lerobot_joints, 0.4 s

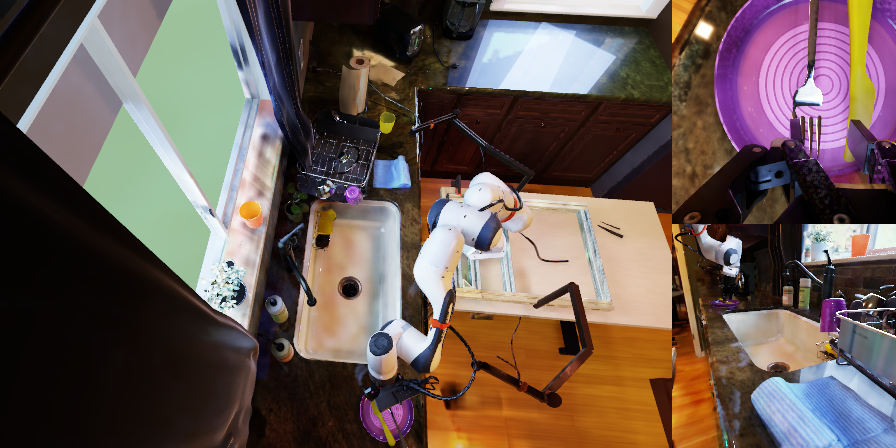R joints 40 44 22 -88 5 142 112, 358 676 50, -17 34 -92, 88 48 2, 40. Camera 518 752 1428, 5 -46 -89, -99 -11 0
{"j1.pos": 40.2, "j2.pos": 44.4, "j3.pos": 22.3, "j4.pos": -87.5, "j5.pos": 5.3, "j6.pos": 141.7, "j7.pos": 111.5, "grip.pos": 45}

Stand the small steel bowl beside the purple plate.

{"j1.pos": 40.8, "j2.pos": 31.1, "j3.pos": 15.0, "j4.pos": -93.0, "j5.pos": -2.1, "j6.pos": 122.6, "j7.pos": 114.4, "grip.pos": 58}
